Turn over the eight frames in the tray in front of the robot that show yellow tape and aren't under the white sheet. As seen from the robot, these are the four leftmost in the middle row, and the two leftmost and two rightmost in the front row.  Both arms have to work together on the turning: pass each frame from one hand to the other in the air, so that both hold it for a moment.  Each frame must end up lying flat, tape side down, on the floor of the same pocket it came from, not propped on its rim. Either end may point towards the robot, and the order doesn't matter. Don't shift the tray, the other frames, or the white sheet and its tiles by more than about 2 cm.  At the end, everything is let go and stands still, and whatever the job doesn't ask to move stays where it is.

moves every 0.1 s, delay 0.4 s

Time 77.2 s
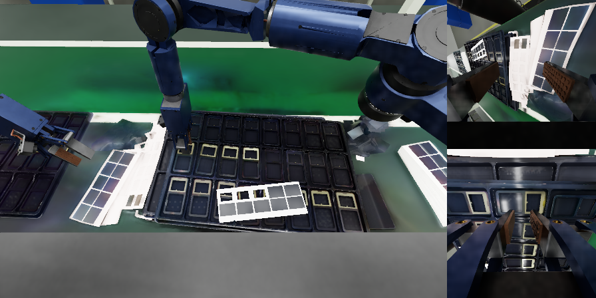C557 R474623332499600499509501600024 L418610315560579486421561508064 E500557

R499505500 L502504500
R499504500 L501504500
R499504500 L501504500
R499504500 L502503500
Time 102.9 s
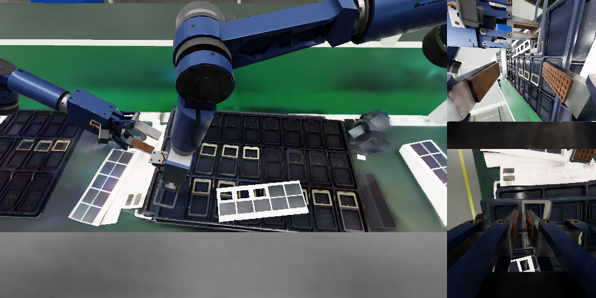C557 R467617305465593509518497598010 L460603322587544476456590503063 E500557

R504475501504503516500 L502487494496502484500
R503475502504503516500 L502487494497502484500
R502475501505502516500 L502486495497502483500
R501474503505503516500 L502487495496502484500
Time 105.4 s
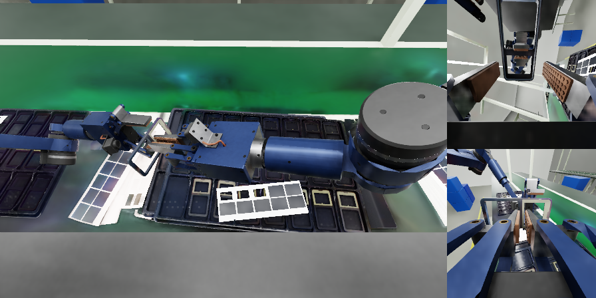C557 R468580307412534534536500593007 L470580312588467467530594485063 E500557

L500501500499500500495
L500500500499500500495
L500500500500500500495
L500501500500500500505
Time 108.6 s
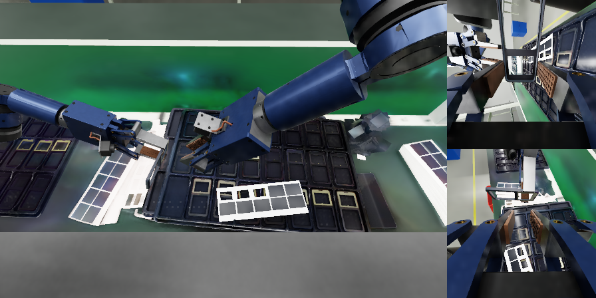C557 R482588306439577519525495597024 L468595312592530477470595505048 E500557

R508510499497497487500 L500513499505498513500
R505508499498498491500 L501509500504499510500
R505508499498498491500 L500509499504499511500
R508511499497497487500 L500512499505498514500
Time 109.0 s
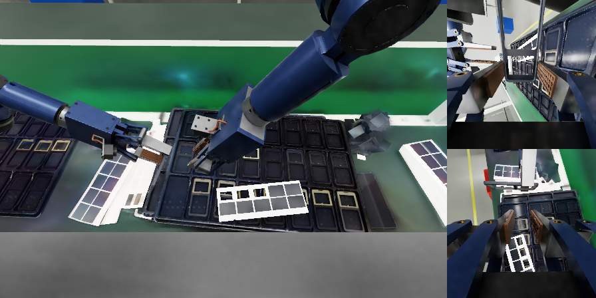C557 R485592305452586515521496598024 L468600312586547481454588509048 E500557

R506509499498498490500 L501509499504499510500
R505509498498498491500 L501509500505499510500
R508512497497498488500 L500513499505498513500
R505509498498498490500 L501509499504499510500
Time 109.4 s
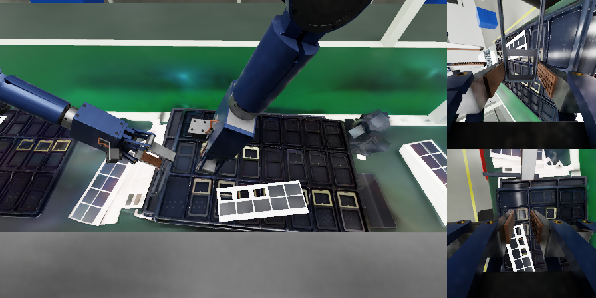C557 R488595305467594510517496598024 L467606312576563487438577511048 E500557

R505509499498498491500 L500509500505500511500
R507512499498498490500 L500512500505498514500
R505510498498498493500 L502509500504499510500
R504509498498499494500 L501509500505500510500
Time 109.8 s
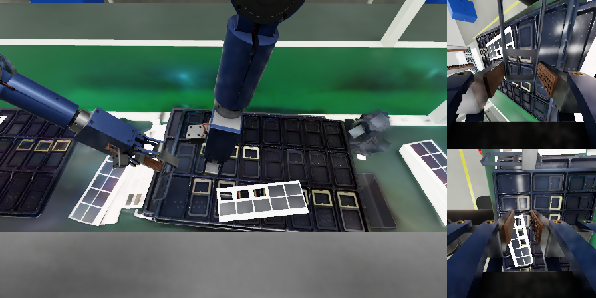C557 R492599305482598505514497599024 L467610311564576494425564514048 E500557

R506511499499499494500 L500512499505498513500
R504509500499499496500 L502509498504500510500
R505510500 L502509499503500511500
R506512499 L501512499504498514500
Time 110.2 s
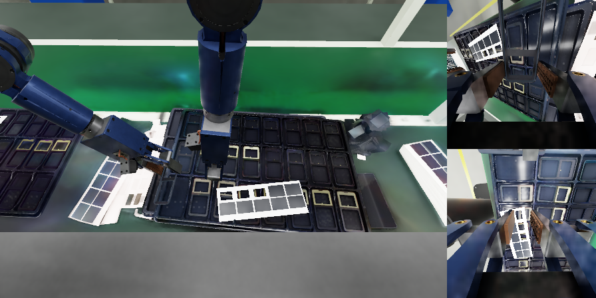C557 R494604304495600502511499599024 L467615311550587500414549515048 E500557

R505509499 L501510498504499510500
R505509500 L502510498504500510500
R506512500 L500513499504499514500
R505510499 L501510497503500511500
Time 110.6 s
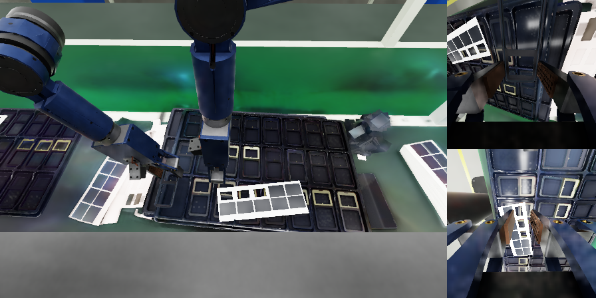C557 R497608304500600500510500600024 L466620311532594507406531515048 E500557

R504510499 L502511497503500509500
R505512500 L501513498504499511500
R504509500 L501510498503499508500
R504510500 L502510498501500503500
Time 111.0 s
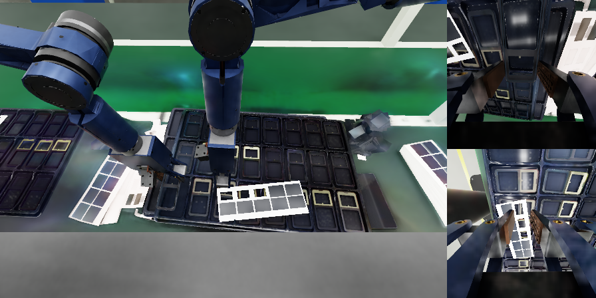C557 R499612303500600500510500600024 L466624310515598513402513514048 E500557

R504513500 L501513499
R503509499 L500509500
R502508499 L500505500
R502511500 L500505500
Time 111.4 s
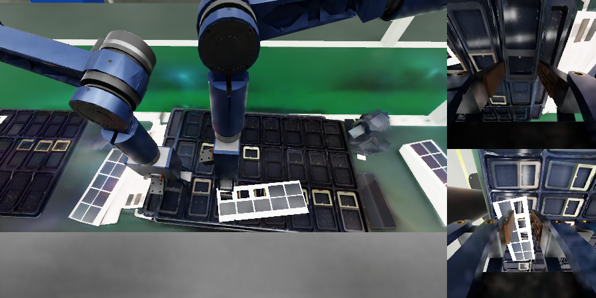C557 R501616303500600500510500600024 L466628311502598519401500513048 E500557

R501509500 L500503500500500500514
R501507499 L500501500500500500508
R498505500 L499495500499500499505
R494503500 L499490500498500497500
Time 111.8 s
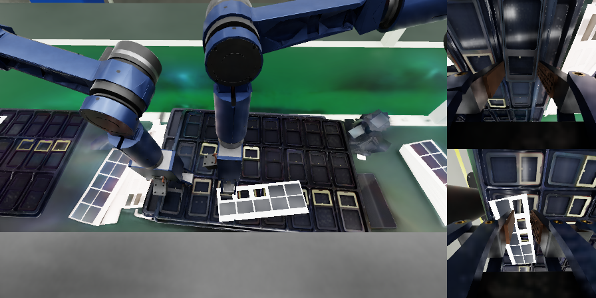C557 R502621303500600500510500600024 L467631311502598519401500513048 E500557

R490502500 L499488500496500492509
R487502500 L498487500494500488509
R490502499 L496490503495499491507
R490502499 L495491502495500491500
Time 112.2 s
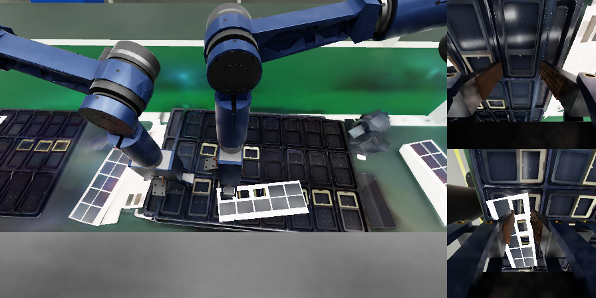C557 R502623303500600500510500600024 L466631311503598518401501513056 E500557

R488502500 L495489501494500487500
R491502500 L494491503495498490500
R491502500 L493493501495499492500
R489502500 L493492501495500490500
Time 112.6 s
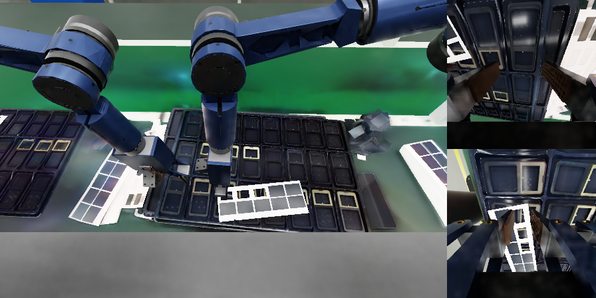C557 R497624303500600500510500599024 L466625311518598510402516514063 E500557

R490502499 L493493501495499490500
R491503499 L493494501495499491500
R491503500 L492495501495500492500
R492503500 L493496501495500493500
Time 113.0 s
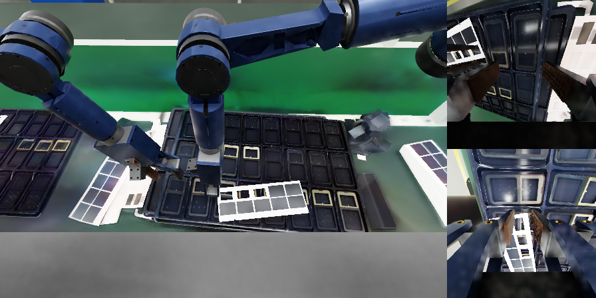C557 R492625304500600500510500600024 L465621310534594502406533513064 E500557

R493502499 L494497501496499493500
R496502499 L496498501498499496500
R497503500 L496499500498499497500
R496503500 L497499500497500495500
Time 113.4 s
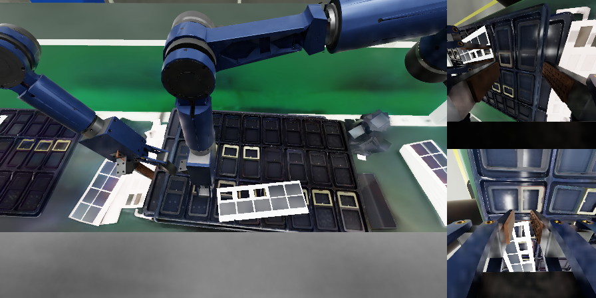C557 R488626304500600500510500600024 L462618310546589494412546511064 E500557

R496503500 L496499500497500495500
R496503500 L497499500497500496500
R497503500 L497499500497500496500
R497503500 L497499500498500496500
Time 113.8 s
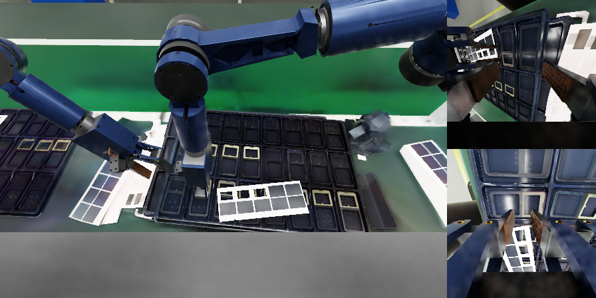C557 R486627304500600500510500600024 L461617310553584490416554508064 E500557

R497503500 L497500501498499497500
R498502500
R499502500 L499500500
R499502500
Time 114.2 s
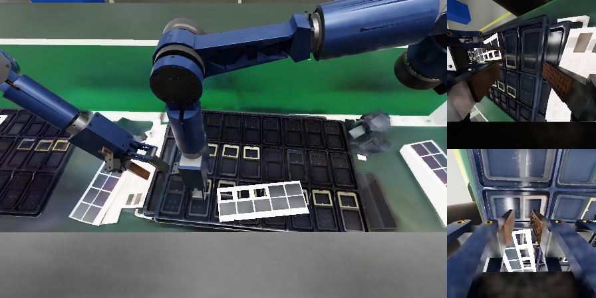C557 R485628303500600500510500600024 L460616310558580486420560507064 E500557

R499503500
R500503500 L499500500
R500502500
R499502500
